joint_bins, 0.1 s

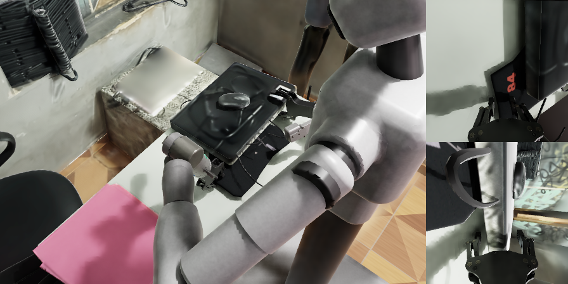R joints -40 36 -24 -117 -64 34 -9, 329 -212 50, 94 3 -34, 34 1 94, 72. L joints -30 54 55 -108 -137 46 54, 301 115 26, -2 -44 -90, -5 -90 44, 31. Camera -109 616 1002, 40 -48 -78, -77 -64 0

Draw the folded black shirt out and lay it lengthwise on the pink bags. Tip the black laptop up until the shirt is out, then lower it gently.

128 127 128 129 127 128 124 224 128 128 128 128 128 128 128 6
